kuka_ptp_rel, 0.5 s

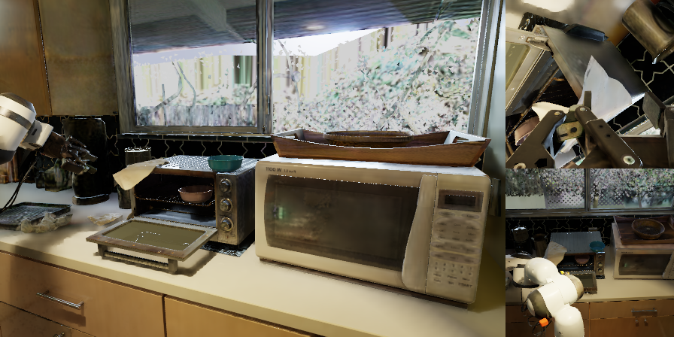R joints 8 9 33 -109 -73 132 136, 630 350 267, 80 -17 -57, 52 67 53, 58. Camera 35 -596 426, 86 48 -18, 49 -87 -1

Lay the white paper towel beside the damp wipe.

PTP_REL {A1 -0.06, A2 6.72, A3 -2.91, A4 1.79, A5 -7.49, A6 2.58, A7 4.71}
GRIP(58.7)
